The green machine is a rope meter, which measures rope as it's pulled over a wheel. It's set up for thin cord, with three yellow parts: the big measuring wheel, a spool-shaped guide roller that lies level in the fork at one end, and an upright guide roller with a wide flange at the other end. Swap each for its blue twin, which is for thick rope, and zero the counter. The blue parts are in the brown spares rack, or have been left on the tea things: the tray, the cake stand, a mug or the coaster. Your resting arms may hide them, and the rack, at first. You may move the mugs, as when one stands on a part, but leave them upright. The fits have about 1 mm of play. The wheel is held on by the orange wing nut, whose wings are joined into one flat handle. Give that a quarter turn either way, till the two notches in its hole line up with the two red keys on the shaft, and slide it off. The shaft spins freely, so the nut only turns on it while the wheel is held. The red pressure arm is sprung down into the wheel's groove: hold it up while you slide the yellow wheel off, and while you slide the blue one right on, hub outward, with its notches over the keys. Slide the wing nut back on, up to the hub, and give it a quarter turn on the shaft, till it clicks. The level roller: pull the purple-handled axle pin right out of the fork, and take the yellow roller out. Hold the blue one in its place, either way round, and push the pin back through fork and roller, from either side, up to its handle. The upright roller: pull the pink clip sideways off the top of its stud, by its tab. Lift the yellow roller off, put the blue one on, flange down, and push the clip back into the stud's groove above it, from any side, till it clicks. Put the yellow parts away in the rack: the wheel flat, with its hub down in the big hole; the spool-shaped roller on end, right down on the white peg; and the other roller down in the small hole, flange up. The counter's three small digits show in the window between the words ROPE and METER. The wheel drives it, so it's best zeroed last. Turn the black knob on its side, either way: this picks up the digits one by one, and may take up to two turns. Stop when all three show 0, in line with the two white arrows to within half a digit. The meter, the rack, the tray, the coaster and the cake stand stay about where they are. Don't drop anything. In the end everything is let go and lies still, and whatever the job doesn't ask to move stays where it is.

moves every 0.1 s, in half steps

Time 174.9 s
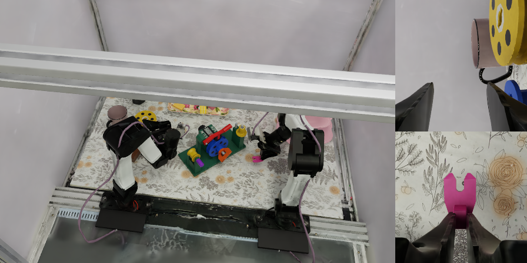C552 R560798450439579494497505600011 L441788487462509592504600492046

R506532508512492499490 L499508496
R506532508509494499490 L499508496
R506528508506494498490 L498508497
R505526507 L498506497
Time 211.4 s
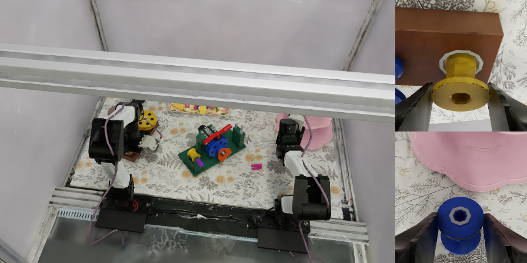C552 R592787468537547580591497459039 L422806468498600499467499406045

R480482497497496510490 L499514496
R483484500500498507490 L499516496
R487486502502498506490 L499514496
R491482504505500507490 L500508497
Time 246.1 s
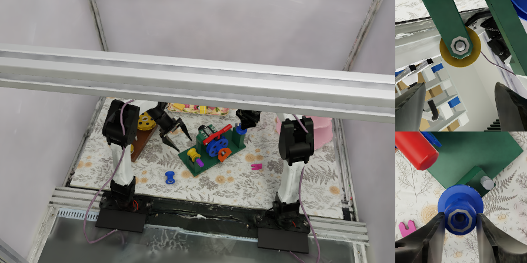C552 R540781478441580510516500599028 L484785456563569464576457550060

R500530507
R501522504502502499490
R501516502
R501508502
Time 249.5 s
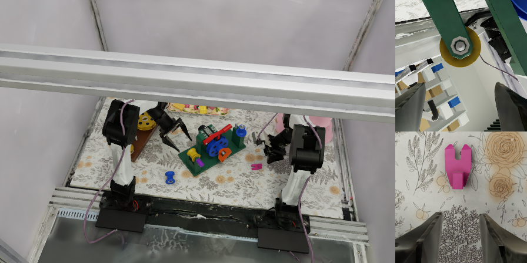C552 R567805452442581495491500600034 L484785456563569464576457550060

R493512493500500507500
R492512489499500508500
R493506493499500508500
R493502493499500508500
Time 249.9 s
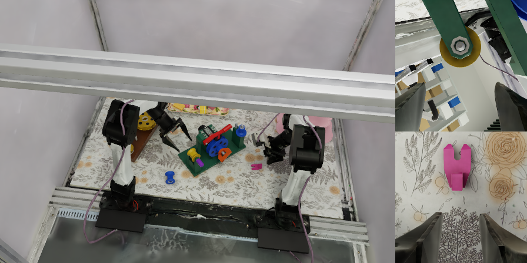C552 R567806452442581496491499600034 L484785456563569464576457550060

R491500491497500510500
R493500490496500508500
R492500489496500508500
R492500489496500508500
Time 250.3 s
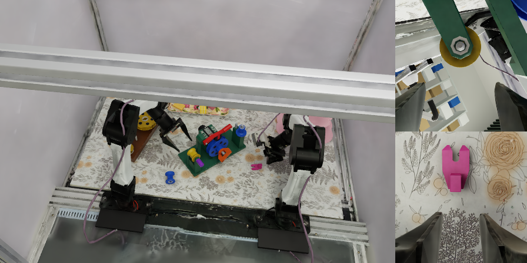C552 R566806452441580496491498600034 L484785456563569464576457550060

R495500489496500505500
R496498491
R497498492
R498500494
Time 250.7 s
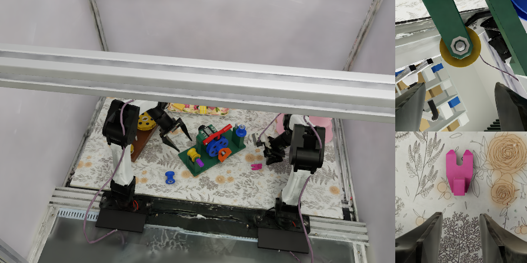C552 R566806451439579495491499600034 L484785456563569464576457550060

hold
hold
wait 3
R494514509503502500500
R488526514504504499500
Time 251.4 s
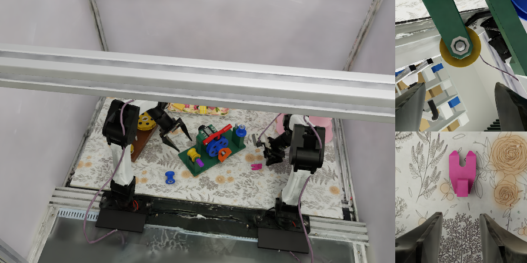C552 R565807450439579495491500600034 L484785456563569464576457550060

R487528516506504498500
R485528518504506499500
R484524519504504499500
R484522516
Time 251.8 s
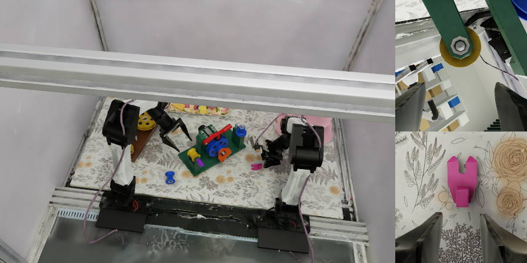C552 R564811450439579495492500600034 L484785456563569464576457550060

R486518512
R488514511
R487514509
R488510511
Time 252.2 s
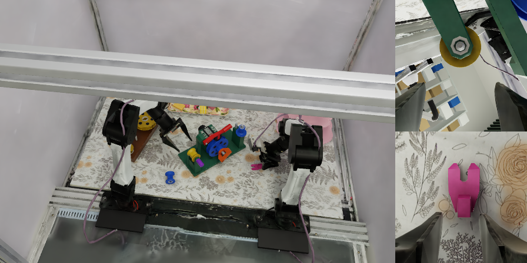C552 R562814450439579495492500600034 L484785456563569464576457550060

R487510509503502500500
R487508509
R491506509
R493504507
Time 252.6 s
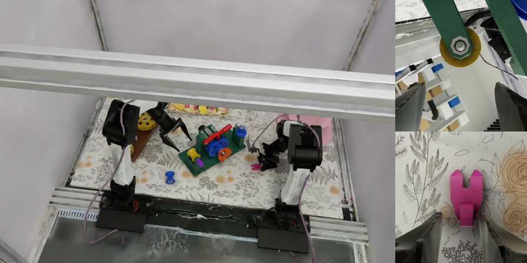C552 R561815449439579495492500600034 L484785456563569464576457550060

R495502511
R495502511
R495500511
R495500511
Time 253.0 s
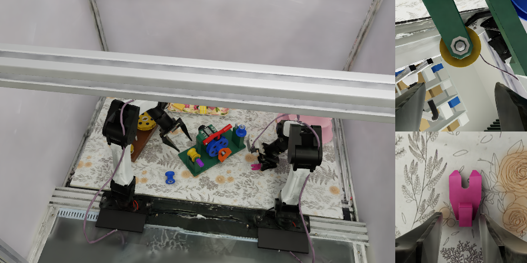C552 R561815450439579496493500600034 L484785456563569464576457550060

R497500510
R497500507
R499500506500500500466
R500500503498500501466
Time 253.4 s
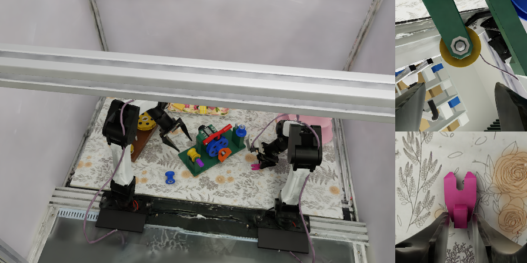C552 R561815451439579497493499600016 L484785456563569464576457550060

R498500501498500501478
R502502499497498500490
R502502499497498500490
R502502499499498498490
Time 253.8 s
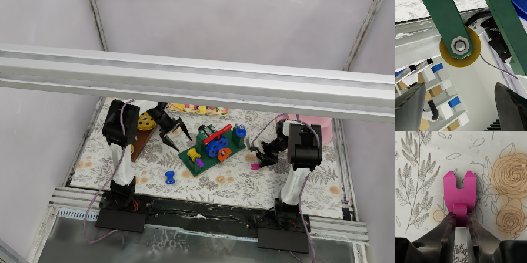C552 R560815451439579496493499600011 L484785456563569464576457550060

hold
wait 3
R502476499
R502452499
R500412510500504500490
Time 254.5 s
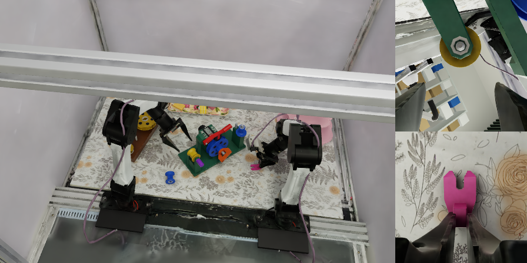C552 R560813450438579494493502600011 L484785456563569464576457550060

R498374528503510498490
R498348543506516498490
R496342539503520498490
R494350533497526500490
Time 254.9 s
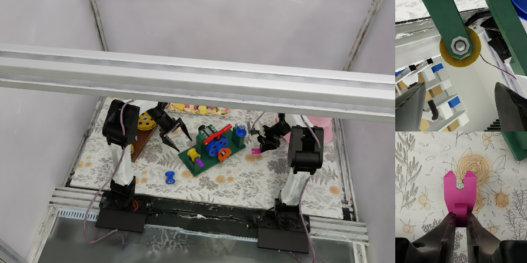C552 R560794459439579502498496600011 L484785456563569464576457550060

R491356533493530500490
R489368547492536499490
R489378561492542499490
R488430552490538500490
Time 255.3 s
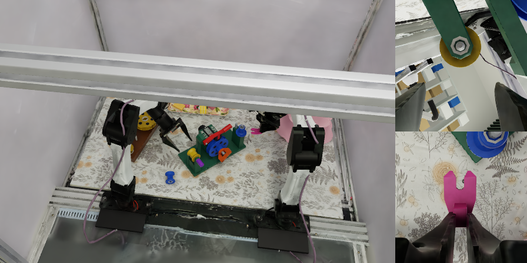C552 R557774469439579510511495599011 L484785456563569464576457550060

R490474539489534498490
R494500523490526497490
R497500527499522496490
R500496532505518497490
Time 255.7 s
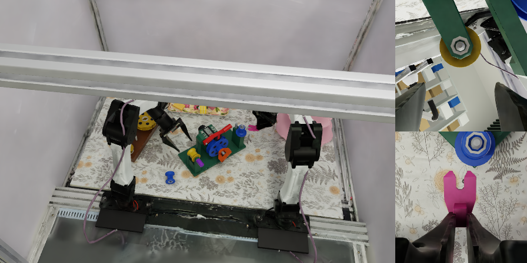C552 R555775472440580510521504598011 L484785456563569464576457550060

R501494529509514496490
R499498523508510497490
R497504517508506497490
R496508512505504497490
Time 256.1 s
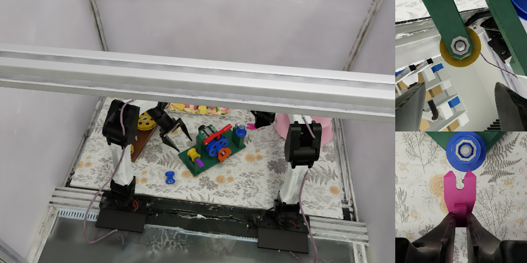C552 R554775473440579512524503597011 L484785456563569464576457550060

R498510511505504497490
R501504512507504495490
R505500511507504495490
R508496511507506495490
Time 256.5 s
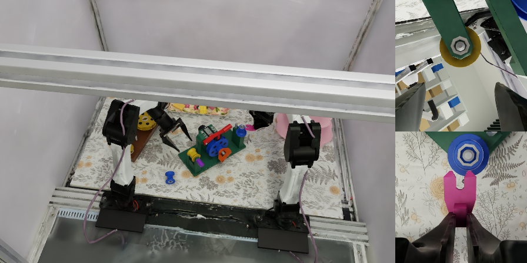C552 R553777473441580512523503597011 L484785456563569464576457550060

R508494511508506497490
R508494511506506498490
R508494511506504498490
R507494510506504498490
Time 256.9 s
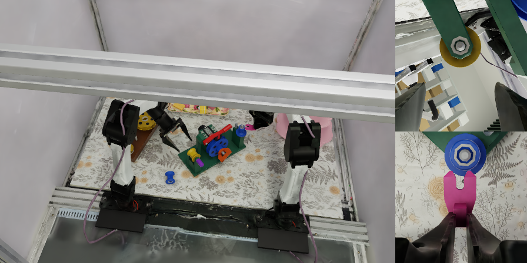C552 R553777474441580513524502597011 L484785456563569464576457550060

R507494507505504497490
R505492504
R503494500
R502492499
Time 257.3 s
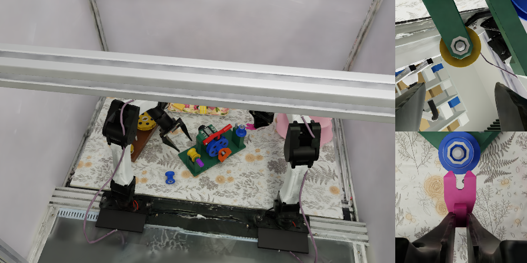C552 R553777475442580514525501597011 L484785456563569464576457550060

R500492497
R500492497
R499494498
hold
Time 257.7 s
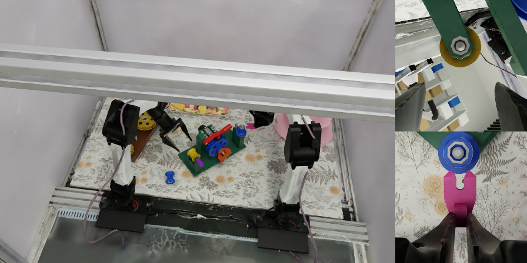C552 R553776475443580515526500597011 L484785456563569464576457550060

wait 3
R497506500
R494512502502500499490
R495512503
R492510503
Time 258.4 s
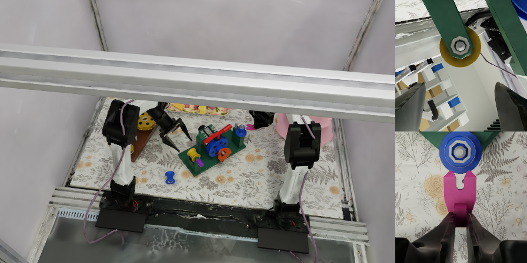C552 R553778474443581515526500597011 L484785456563569464576457550060

R487502506
R483502504
R483502504
R488500504
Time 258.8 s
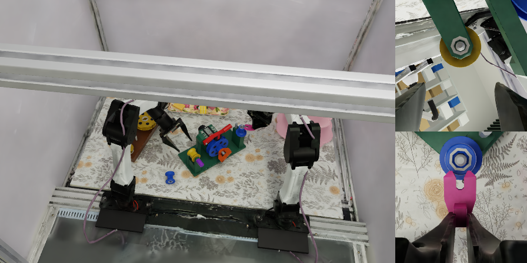C552 R552778475443581515526500597011 L484785456563569464576457550060

R493498505
R495498503
R497498502
R497498502
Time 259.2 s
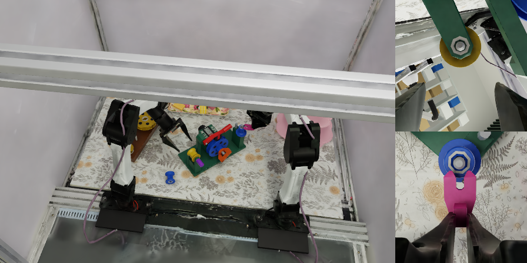C552 R551778475443581516526499597011 L484785456563569464576457550060

hold
hold
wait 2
R496500501
R492502503
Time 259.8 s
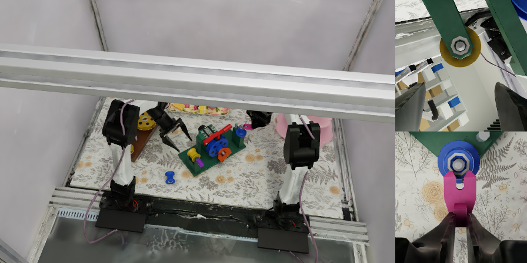C552 R551778475443581516526499597011 L484785456563569464576457550060

R488500504
R486502505
R486500505
R485500506
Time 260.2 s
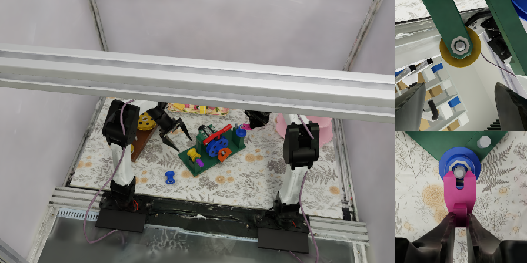C552 R549778475444581516526498597011 L484785456563569464576457550060

R485502506499500506490
R480500507501498509490
R480502507501498512490
R480502509503498515490
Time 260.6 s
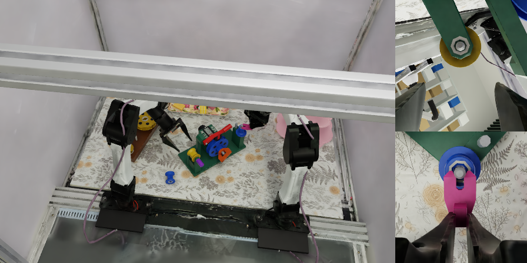C552 R549778475444581517527498596011 L484785456563569464576458550060

R480502509503498515490
R480502509500496514490
R480500509500496514490
R481500508499496513490
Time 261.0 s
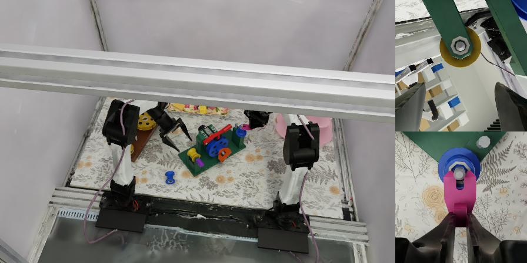C552 R549779475444581518527498596011 L484785456563569464576458550060

R481498508499496513490
R481498508499496513490
R485498506501498512490
R491498504500498507490
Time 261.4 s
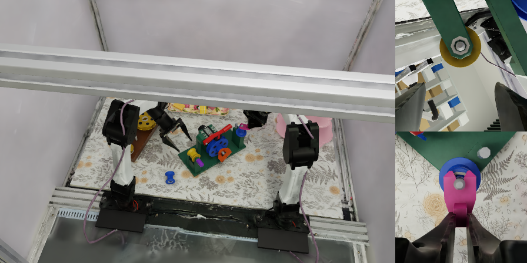C552 R547779476440578517526499597011 L484785456563569464576458550060

R497498502
R498496501
hold
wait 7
R498498501500500500522
